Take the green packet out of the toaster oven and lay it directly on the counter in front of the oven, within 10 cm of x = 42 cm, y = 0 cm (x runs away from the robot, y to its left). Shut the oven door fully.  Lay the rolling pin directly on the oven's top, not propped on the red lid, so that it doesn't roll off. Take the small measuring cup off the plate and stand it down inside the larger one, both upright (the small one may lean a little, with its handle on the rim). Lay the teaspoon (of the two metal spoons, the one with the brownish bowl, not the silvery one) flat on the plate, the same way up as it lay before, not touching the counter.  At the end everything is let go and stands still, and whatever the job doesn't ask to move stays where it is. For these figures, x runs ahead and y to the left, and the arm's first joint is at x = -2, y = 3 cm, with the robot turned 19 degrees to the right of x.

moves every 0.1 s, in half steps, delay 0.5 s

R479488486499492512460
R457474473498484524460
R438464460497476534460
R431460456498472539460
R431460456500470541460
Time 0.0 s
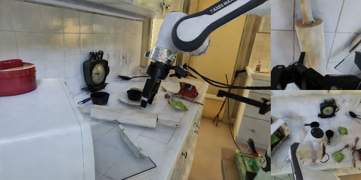C518 R514567405474596486468478408088e634461374

R431462456499470543460
R430468458499470543460
R430474460499470543461
R429478461500470541471
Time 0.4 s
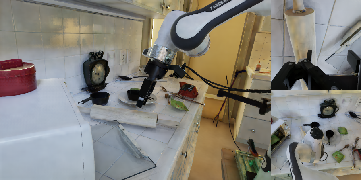C518 R507563400465592484478475406062e634461374

R425480462502470542480
R418478465501470544489
R414476466503470544500
R411476467503470544500
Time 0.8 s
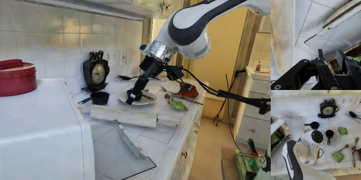C518 R497557393449583476498471404025e633461376

R412476465503470544500
R410476463501470544500
R410474463501468544500
R408476462501468546500
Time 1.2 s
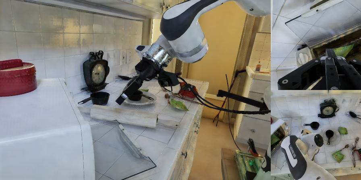C518 R489555386439572466517470406001e630461379

R408478462501470546500
R414492464501472544500
R424504466502476540500
R435512473504478534500
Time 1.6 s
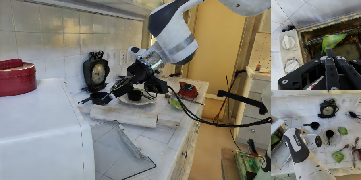C518 R477552378430556455538476411001e621462378

R445516480503482528500
R456512487502486523500
R463508493501490521500
R468504498499492518500
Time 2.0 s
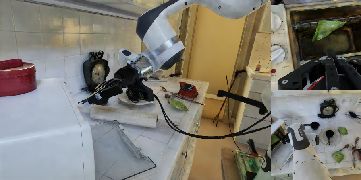C518 R467550371428540444555485418001e610464377

R471502499500494516500
R475502500499494514500
R475502500499494514500
R477500500499494514500
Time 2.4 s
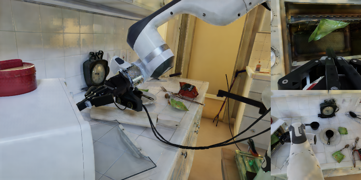C518 R462553367429533438563492423001e602466375

R479498503499496512500
R482494506499498510500
R486492507500498508500
R488490507500498508500
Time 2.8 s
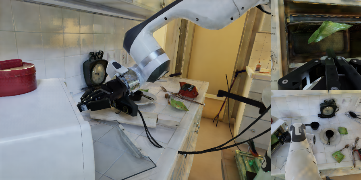C518 R459555365429529435567496426001e597468374

R490488508498500508500
R490490508499500506500
R492492506
R493496502
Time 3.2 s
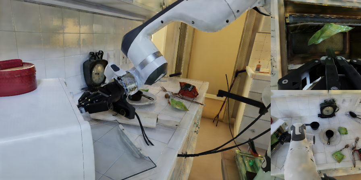C518 R458556364430527434568498427001e594470374

R496498499
hold
hold
hold
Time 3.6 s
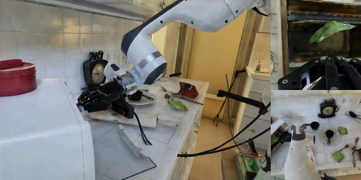C518 R457555365429525434568499427001e594470374

hold
hold
hold
R485504484
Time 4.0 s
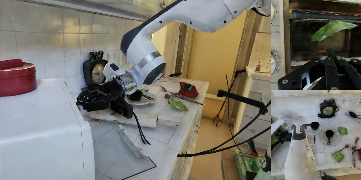C518 R456555365429524434568499427001e593470374

R471508468
R458514454
R449522448
R446526451
R448526454505502497500
R454522464507502498500
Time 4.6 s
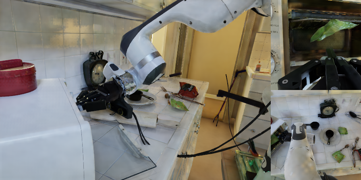C518 R456555364429524433568499427001e593470374

R458520469507502498500
R463516474507504498500
R465516477505504497500
R470518478505504497500
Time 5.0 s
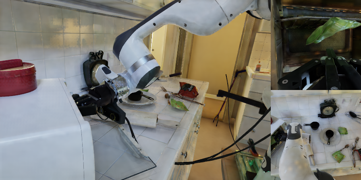C518 R450556356430522432569498428001e588473372

R474520481505504497500
R481524487505504497500
R485526492505504497500
R494526499505502497500
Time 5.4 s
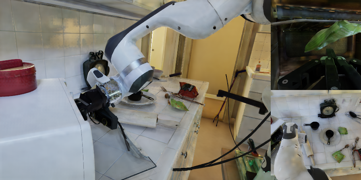C518 R445558352430522432570499428001e584475370

R501524504505502497500
R512518509
R523516516
R532516520
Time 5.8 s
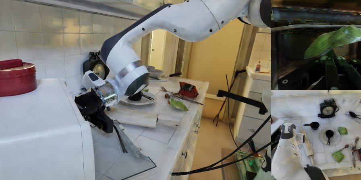C518 R442560349430522432569499428001e582477369

R541516525
R540514522
R537514516
R534498511
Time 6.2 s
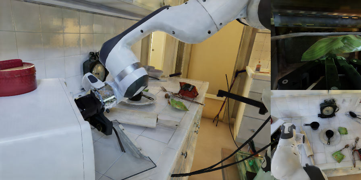C518 R441561349430522432569499428001e581478368

R533482508
R552478521497504489500
R569474536492506483500
R591476550486510476500
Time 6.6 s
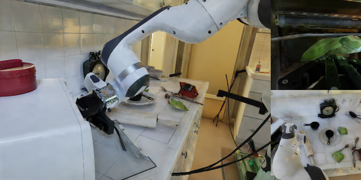C518 R442562351429522433569500427001e581478369

R603478557481512470500
R599480548474514465500
R590484537471516462500
R575488523467518459540
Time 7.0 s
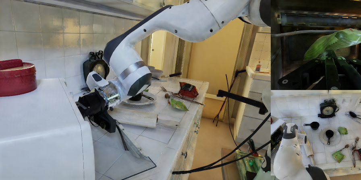C518 R444560353429522434568498426001e583476370

R563494514468518457540
R554496507466518454540
R546498507466518454540
R542498506466520454533
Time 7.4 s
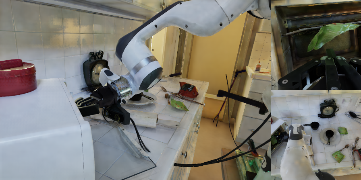C518 R453558362427523436562483423001e590472373

R538498503466520454525
R539498502466520454516
R537498499466518454508
R535500501468518455500
